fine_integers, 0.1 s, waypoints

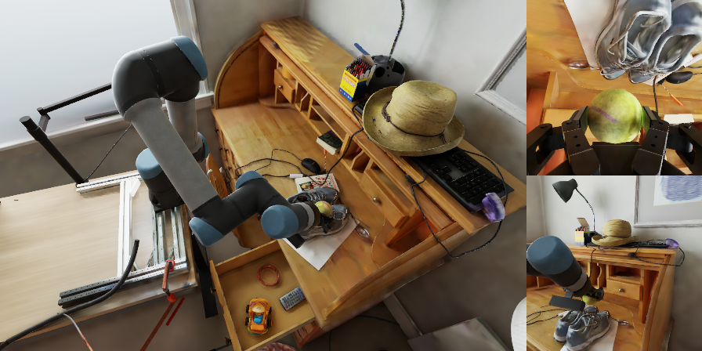R 458 -424 416, 69 25 -68, -29 95 5, 59. Camera 113 -748 1139, 25 58 -78, 92 -40 0
45806,-42366,41633,-3183,22996,2151,5931

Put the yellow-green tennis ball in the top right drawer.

37416,-43419,39820,-1759,25038,1145,1916
